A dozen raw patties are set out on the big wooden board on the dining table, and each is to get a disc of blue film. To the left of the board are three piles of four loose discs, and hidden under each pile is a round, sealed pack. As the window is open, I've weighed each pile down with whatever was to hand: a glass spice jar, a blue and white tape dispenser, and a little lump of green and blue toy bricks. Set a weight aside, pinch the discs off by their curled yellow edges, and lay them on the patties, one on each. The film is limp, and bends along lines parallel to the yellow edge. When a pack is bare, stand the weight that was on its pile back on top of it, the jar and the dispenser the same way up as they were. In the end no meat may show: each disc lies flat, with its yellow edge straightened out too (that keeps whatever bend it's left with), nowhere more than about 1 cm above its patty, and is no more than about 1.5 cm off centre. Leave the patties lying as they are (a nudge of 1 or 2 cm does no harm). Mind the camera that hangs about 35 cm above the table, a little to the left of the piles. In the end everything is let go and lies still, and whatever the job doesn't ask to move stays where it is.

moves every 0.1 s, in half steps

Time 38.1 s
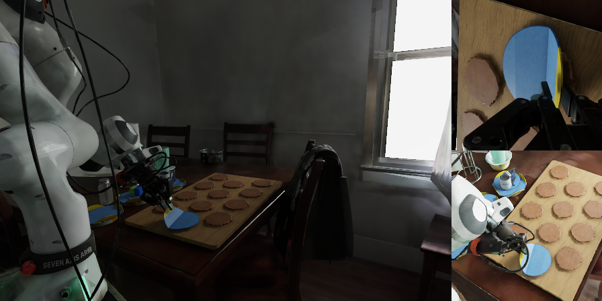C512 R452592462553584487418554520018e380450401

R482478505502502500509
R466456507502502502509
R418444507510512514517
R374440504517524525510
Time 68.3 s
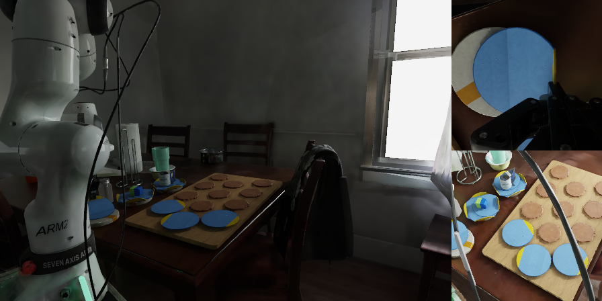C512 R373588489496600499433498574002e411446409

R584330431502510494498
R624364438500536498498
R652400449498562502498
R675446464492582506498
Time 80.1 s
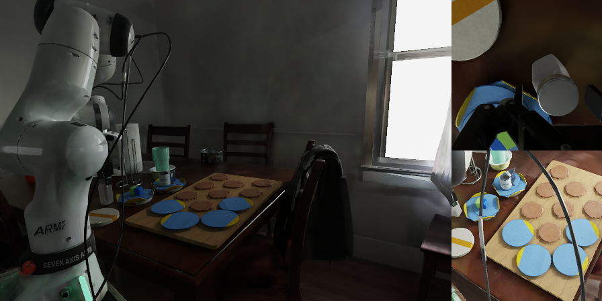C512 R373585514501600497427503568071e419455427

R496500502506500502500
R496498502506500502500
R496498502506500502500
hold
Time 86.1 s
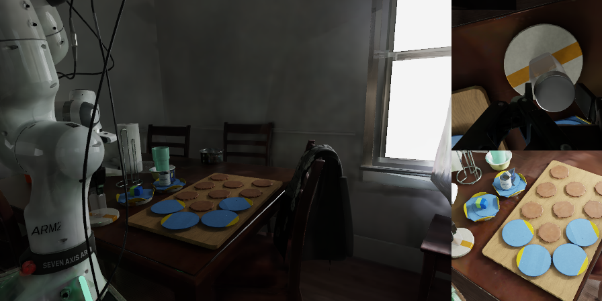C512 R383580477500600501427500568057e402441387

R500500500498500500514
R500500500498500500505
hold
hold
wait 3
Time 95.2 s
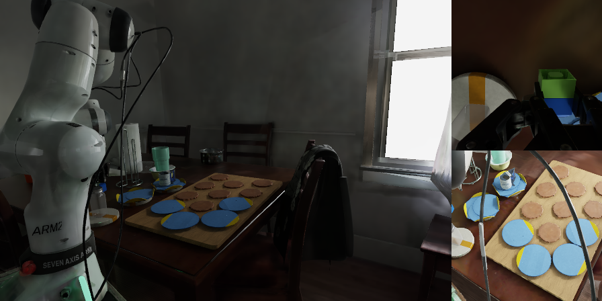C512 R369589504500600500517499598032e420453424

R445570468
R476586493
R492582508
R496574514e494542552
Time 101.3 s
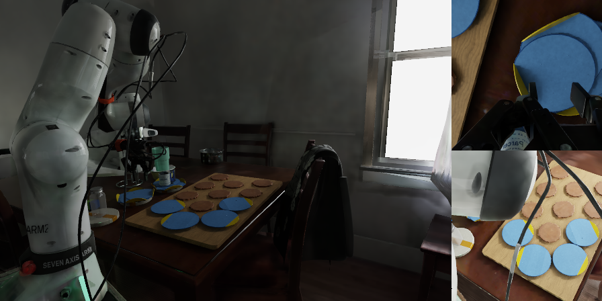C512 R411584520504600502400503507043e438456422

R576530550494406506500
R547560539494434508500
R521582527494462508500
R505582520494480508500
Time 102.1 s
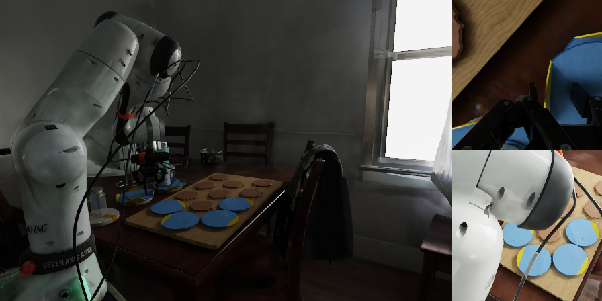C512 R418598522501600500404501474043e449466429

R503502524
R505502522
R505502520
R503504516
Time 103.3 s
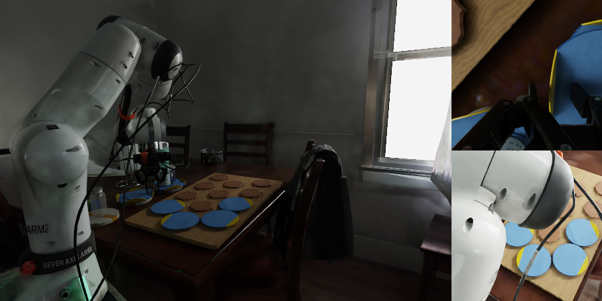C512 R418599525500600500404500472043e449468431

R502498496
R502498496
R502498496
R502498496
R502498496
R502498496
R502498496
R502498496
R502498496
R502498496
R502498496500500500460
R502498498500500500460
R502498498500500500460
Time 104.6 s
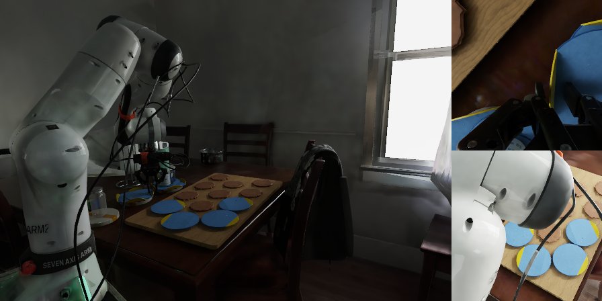C512 R418599525500600500404500472024e449468431

R502498498500500500471
R502498498500500500481
R500500496500500500491
hold
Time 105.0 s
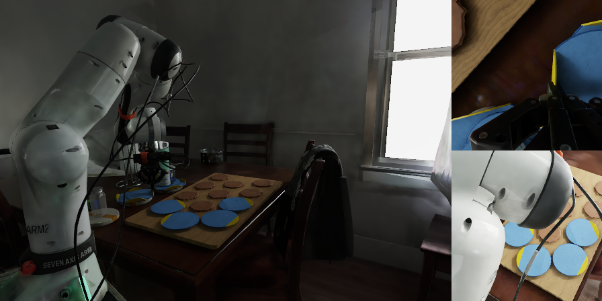C512 R418598525500600500404500472002e449468431

hold
hold
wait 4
R500472502
R502444504
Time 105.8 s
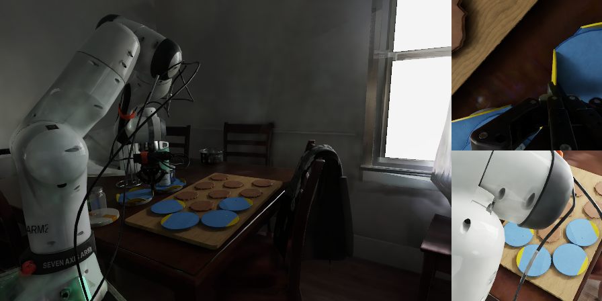C512 R418597525500600500404500473002e448467429

R504398504
R510360502
R518334493500502498498
R524322489502504496498
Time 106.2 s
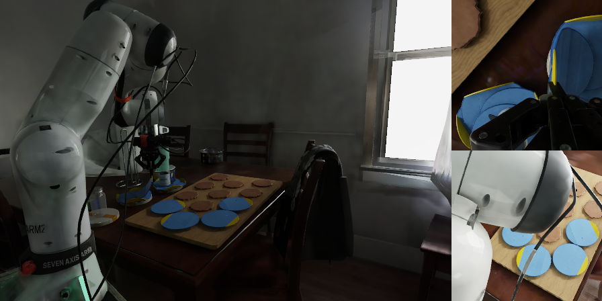C512 R419579526498600500404498474002e446459421

R535326467504518496498
R544334447506528498498
R558350426508540498498
R556400434506534494498e321426400
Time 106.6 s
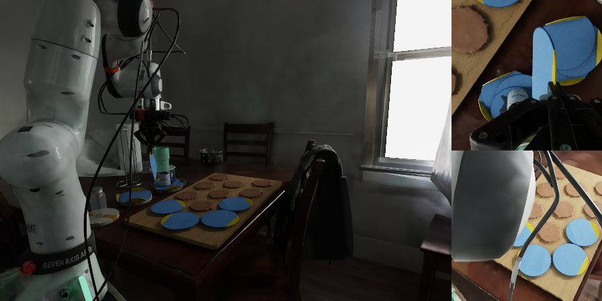C512 R422554521491600504401492487002e434447406

R568420430504536488498e259452420
R554442444503530484498
R591434463508546488498
R629428478512564490498
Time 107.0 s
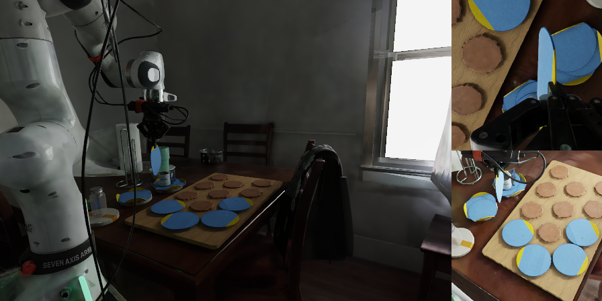C512 R430547513493600507401493507002e410442398

R660450505514574500498
R673476528514578508498
R666510555514576514498
R657528581515570518498
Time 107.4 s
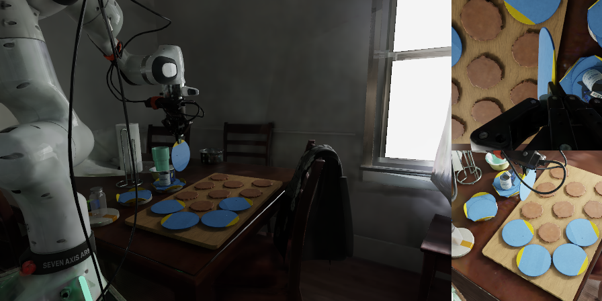C512 R456545511501599512410495544002e412442398

R643538605519564523498
R638542624523562529498e763570538
R640552628523560533498
R642564625517560531498
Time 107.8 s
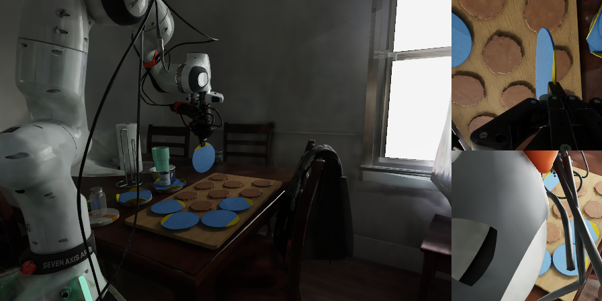C512 R477550522497598521429483568002e442448401

R642570623515560528498
R646570623513560524498
R650572621511558524498
R654576619509558522498
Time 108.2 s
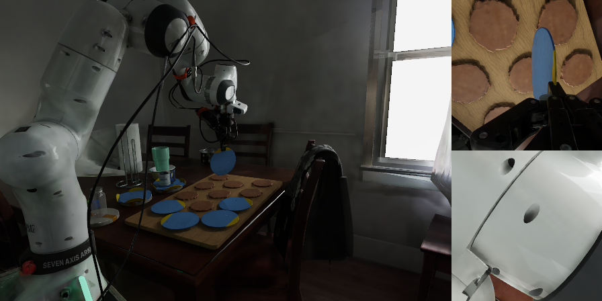C512 R497558535492595529453471583002e460461409

R639580582507550520498
R623586540505540516498
R590582497504526512498
R565570472506518508498
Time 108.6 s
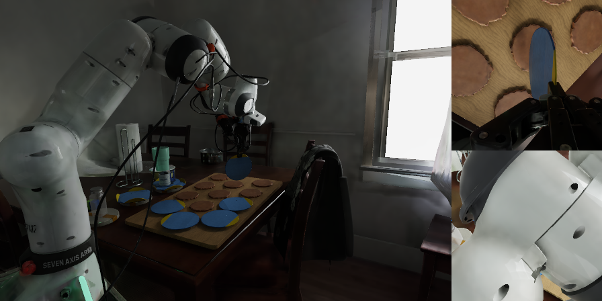C512 R513567539490594533470465589002e469471414

R546560450512512508498e531510463
R534554433516506507498
R525556417520502507498
R523556403520502507498
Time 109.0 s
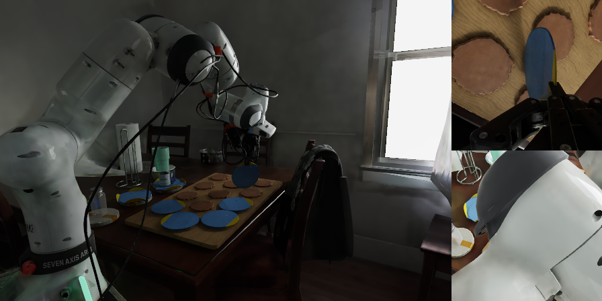C512 R520574530488590541475457587002e474472407

R519556403520502505498
R515558407520502505498
R510558424518500505498
R506558440518500505498
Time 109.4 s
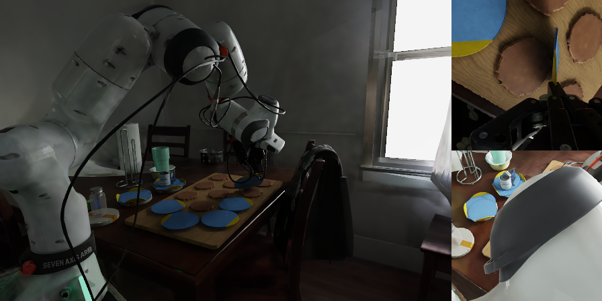C512 R524582514487587547476451584002e478472395

R505550462514500506498
R503544476512502504498
R502532492508502504498
R500522502508502502498
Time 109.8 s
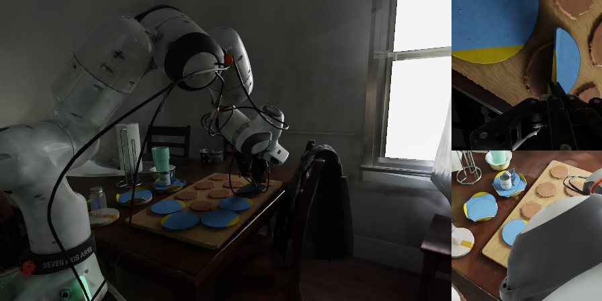C512 R525588508486585550476448582002e481474390

R500514510506502502498
R500508512506502502498
R500506512506502502498
R500506512506502502498
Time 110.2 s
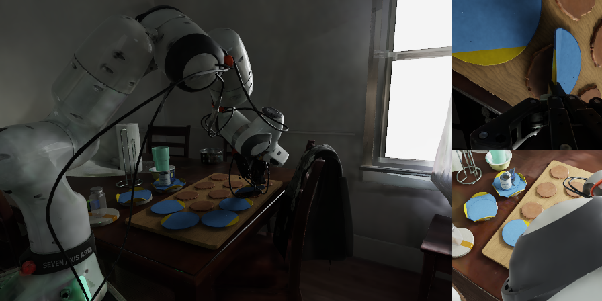C512 R524588508486585550476448582002e481474390

R502506512506502502498
R502506512506502502498
R502506510
R502506508
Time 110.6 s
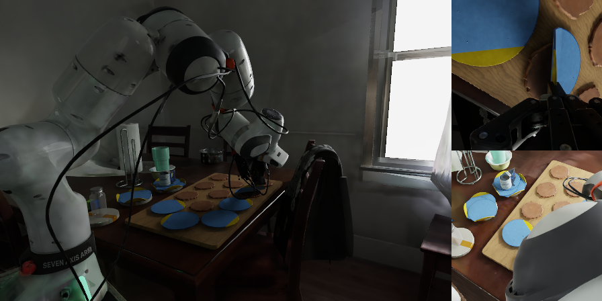C512 R524589509486584552477446581002e482475389

R502504506
R502500504
R502498504
R504496502
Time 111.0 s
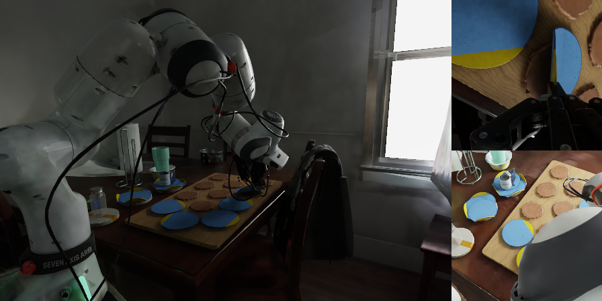C512 R524589509485584553478445580002e483477389

R504498502
hold
hold
hold
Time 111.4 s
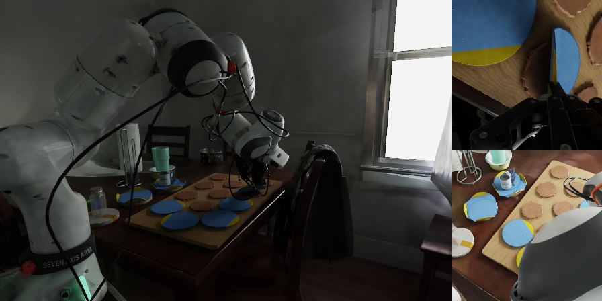C512 R525589509485583553478445580002e483477389

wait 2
R500510498
R500520496
R500520496498498500516
R502518496498498500516
R504512498498498498513
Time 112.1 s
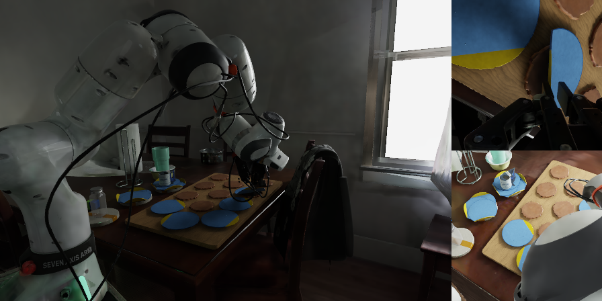C512 R524591509485583553478445580016e483477389

R504508498
R504506498
R504506498
R504506498
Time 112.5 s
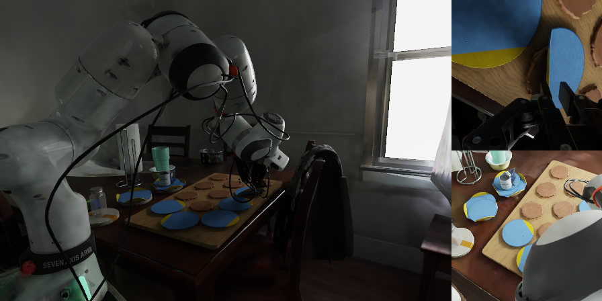C512 R524591509485583553477445580018e483478389

R502504498
hold
hold
hold
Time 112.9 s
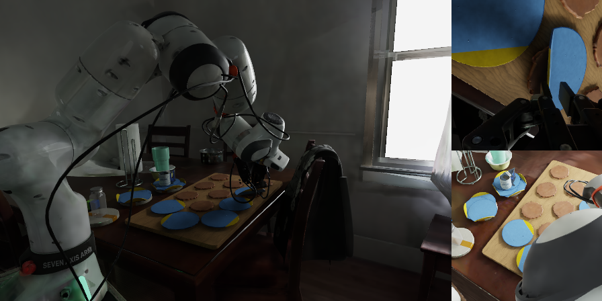C512 R525592509485584552476445580018e483478389

R499476484498502500510
R499452470498502500510
R453440461492500498514
R402432453486500498507
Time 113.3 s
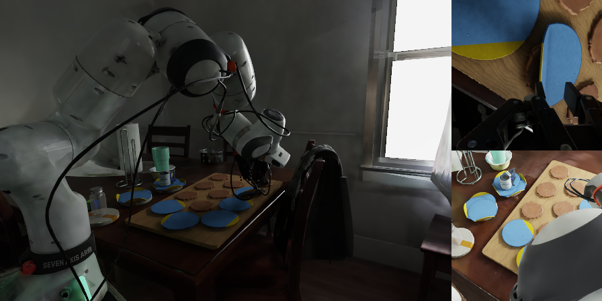C512 R525587508486584553475446580032e481475388

R344450455478500497507
R311470460472500495500
R299484462470502491500
R303492464470504489500
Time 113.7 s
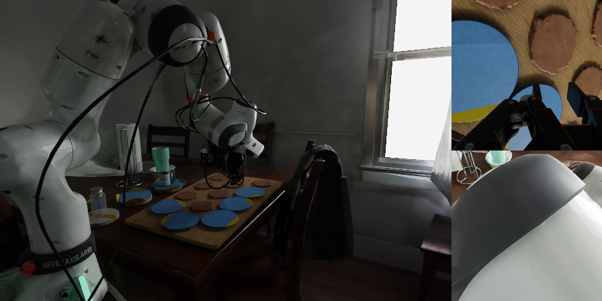C512 R499583508484589543472454584036e470462391

R311494464470506487500
R317494464470506485500e336408553
R323492464472508485505
R327490466473508485505
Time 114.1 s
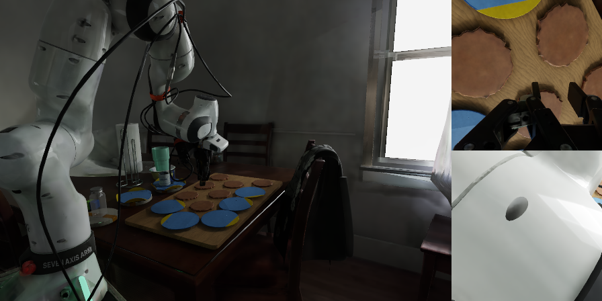C512 R469583508487594530469467589040e453452400

R333492465473508483500
R335494465473506483500
R337496463472506485500
R339498465472504485500
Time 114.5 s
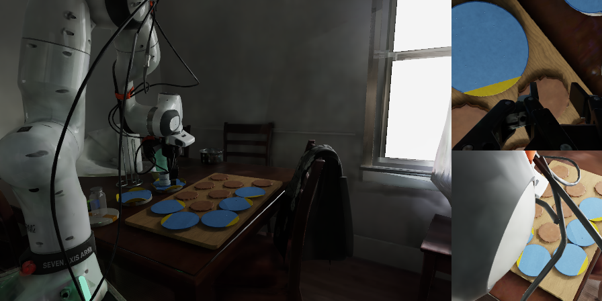C512 R441583507492598519467480592041e436447405

R341498467472504485500
R341500469472504487500
R351518475474502489500
R361536482476502489500
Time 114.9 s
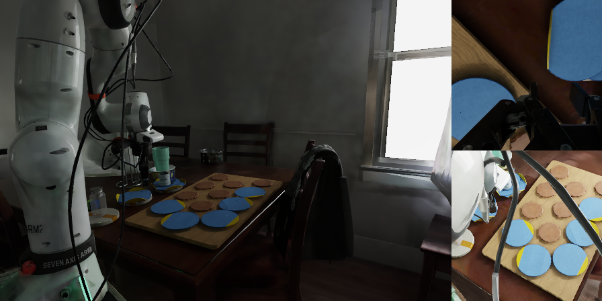C512 R415583504499600506466493594041e428446408

R412568487482504495500
R452596492488504500500
R486600492490504504500e546550577
R498592496494504506500e542548569
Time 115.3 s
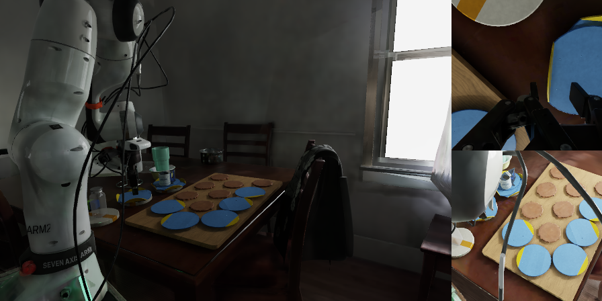C512 R408593503503600501466500594041e430450416

R492564500496504506500
R486536502498502506500
R482516503
R484506503
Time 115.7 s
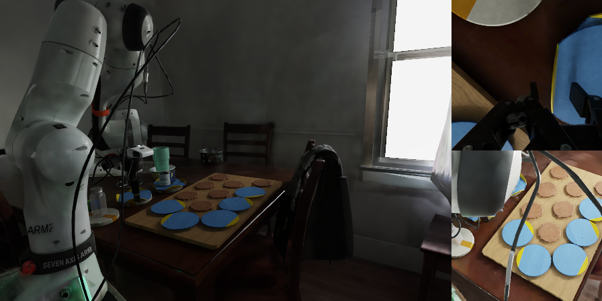C512 R408598504501600500467501594041e433454421

R486506498
R488506494
R490506494
R492506494
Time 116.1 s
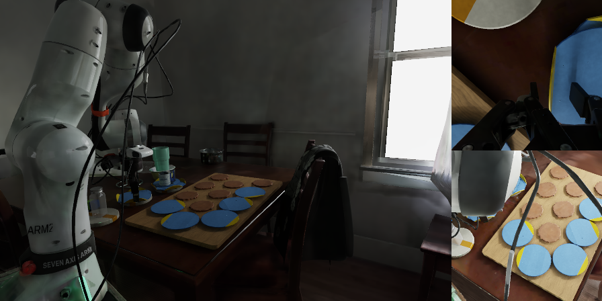C512 R408598504501600499467501594041e433454422

R494504496
R496502496
R498500496
R500498496
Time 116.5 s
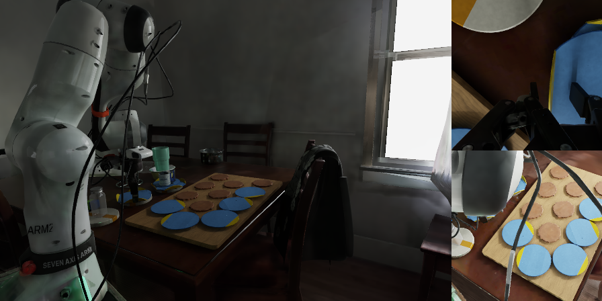C512 R407599504500600499467500594041e434454422

R500498496
hold
hold
R504498498
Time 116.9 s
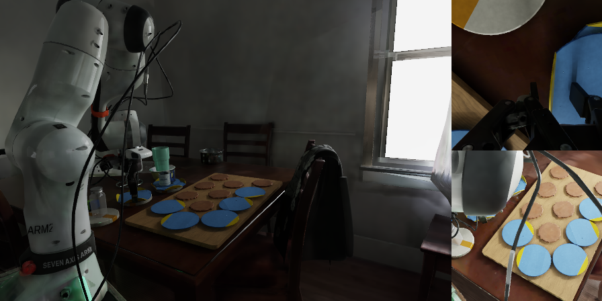C512 R406599503500600499467500594041e434454422

R504498500
R504498500
R504498500
hold
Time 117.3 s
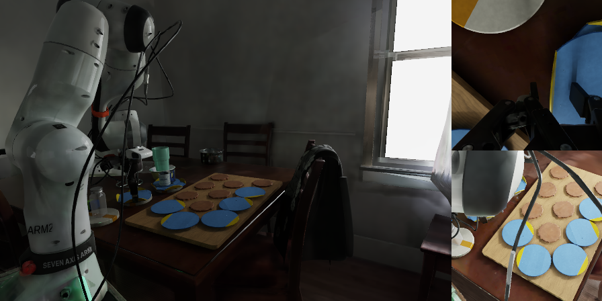C512 R407599503500600500467500594041e434454422

hold
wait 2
R500498500502500500460
R500498500502500500460
R502498498500500498462
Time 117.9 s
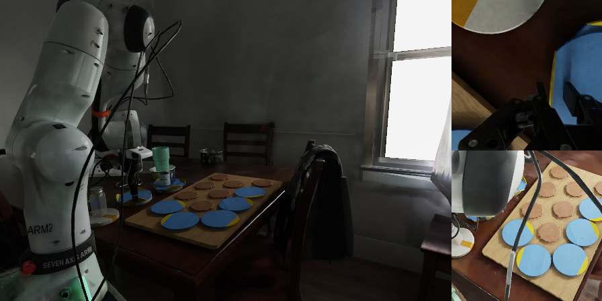C512 R407599503499600500467500594022e434454422

R502498498500500498473
R502498500500500498483
R502498500500500500493
R500500500
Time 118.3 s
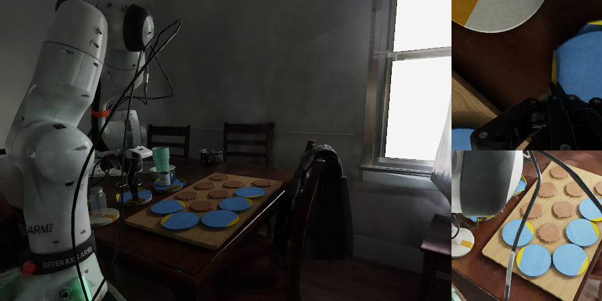C512 R407599503500600500467500594002e434454421

hold
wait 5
R500476498
R500452496
R502406494
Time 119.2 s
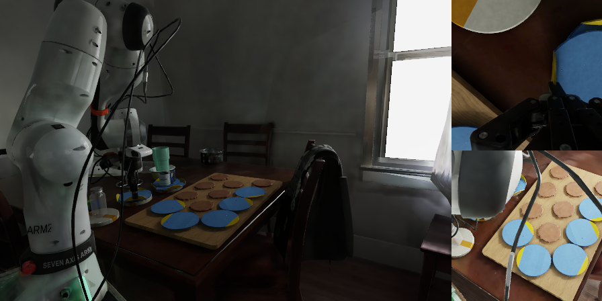C512 R406596504499600501468498595002e432452419

R506372486
R517344479498494498498
R527334473498490496498
R561368474504472502498
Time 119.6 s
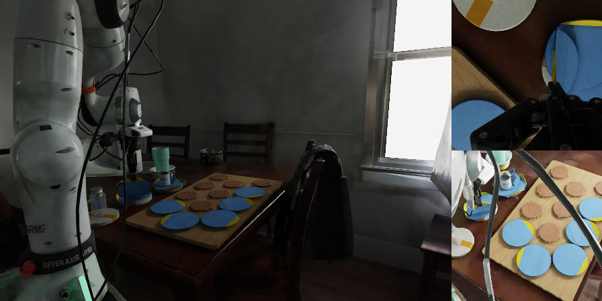C512 R407576504496600501466497594002e423445406

R565412478506468502498
R590444483510456508498
R574468488508462510498
R590482495513452518498
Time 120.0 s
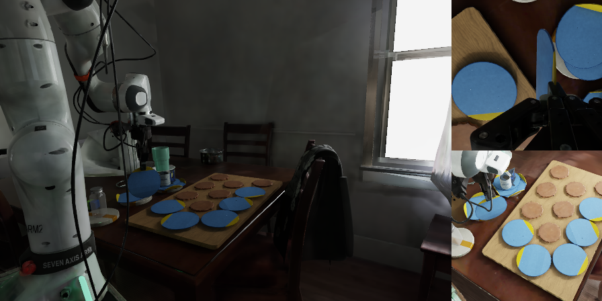C512 R420567502494600506450492586002e411441397

R566490500511458518498
R584496505517448521498
R560496508515458518498
R578500511521448521498
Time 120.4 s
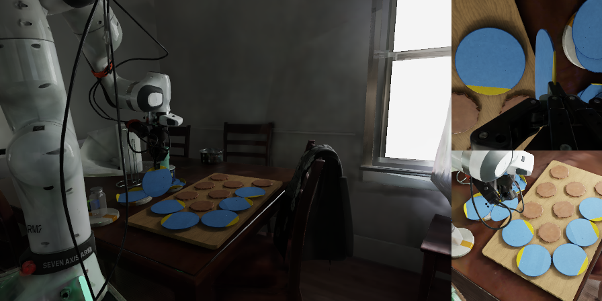C512 R433566501486599510434483573002e414441396

R554502512517458519498
R581504517523446523498
R586510511521452521498
R596516505521458521498
